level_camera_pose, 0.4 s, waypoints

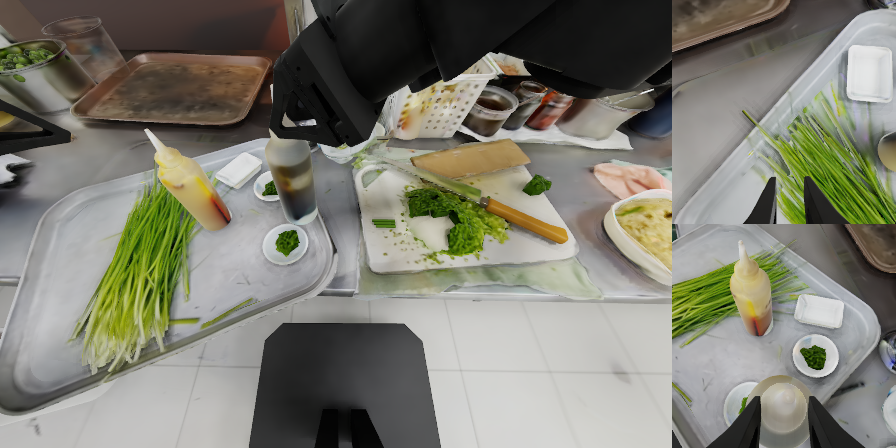R -46 126 192, -72 65 26, 35 1 94, 27. L -368 177 240, 28 75 60, 90 1 -43, 15. Base. Camera 340, 0 86 50, 100 0 0
R488531298428565526535501594027 L408544310528575560590501457015 B500500500

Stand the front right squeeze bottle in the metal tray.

R469533291425564515520500598020 L408544310528575560590501457016
